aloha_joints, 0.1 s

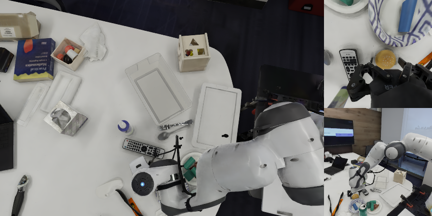R joints 28 70 -2 -78 4 149 29, 619 312 10, 0 0 -100, 10 100 0, 88. Camera 569 233 992, 5 -26 -96, -98 -20 0
[0.497, 1.225, -0.036, -1.360, 0.062, 2.594, 0.511, 1.00]

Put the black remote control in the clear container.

[0.502, 1.206, -0.041, -1.380, 0.057, 2.590, 0.512, 1.00]
